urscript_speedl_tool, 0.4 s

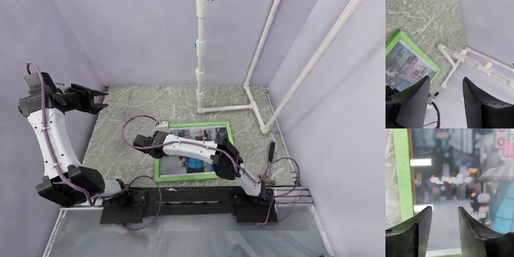R -112 759 341, 5 79 62, 99 -11 5, 33. L -350 514 447, 25 61 76, 20 -79 57, 42. Camera 855, 2 86 52, 100 -2 0

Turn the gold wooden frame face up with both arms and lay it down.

speedl(in_tool([0.003, 0.011, -0.001, -0.02, -0.01, -0.01]), a=5) # right
rq_move(162) # right
speedl(in_tool([0.000, 0.000, 0.000, 0.00, 0.00, 0.00]), a=5) # left
rq_move(133) # left
